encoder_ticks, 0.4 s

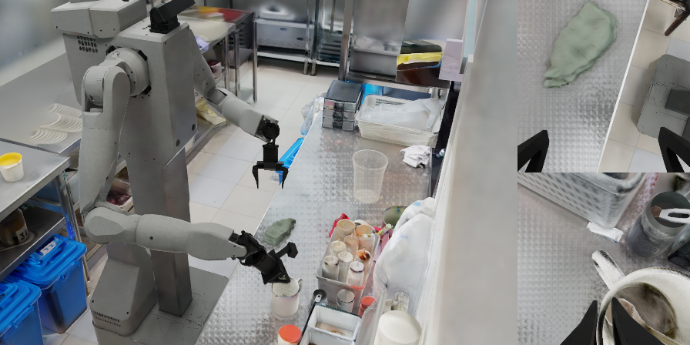R joints -8 -35 15 88 -13 -44 31, 629 -300 91, 53 35 -77, 53 -85 -1, 11. L joints 4 35 -29 -116 -27 54 69, 428 97 138, 14 -40 -91, -95 -32 -1, 90. Torso joints -135. Camera 974 -1422 1302, -30 77 -56, 93 36 0
1952,1646,2218,3044,1895,1545,2396,11,2091,2451,1718,728,1741,2667,2833,90,-135

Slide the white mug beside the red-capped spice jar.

1950,1583,2211,2998,1858,1607,2426,0,2091,2451,1718,728,1741,2667,2833,90,-135
